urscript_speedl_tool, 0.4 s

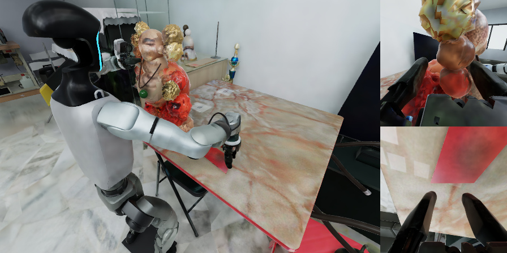R 158 487 464, 10 99 -9, 47 3 88, 44. L -192 179 749, 92 -27 -30, -31 -1 -95, 69. Camera 854, 0 58 82, 100 0 0

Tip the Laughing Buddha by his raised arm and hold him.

speedl(in_tool([-0.002, -0.001, 0.000, 0.00, 0.00, 0.00]), a=5) # right
rq_move(108) # right
speedl(in_tool([-0.001, -0.001, 0.000, 0.00, 0.00, 0.00]), a=5) # left
rq_move(26) # left
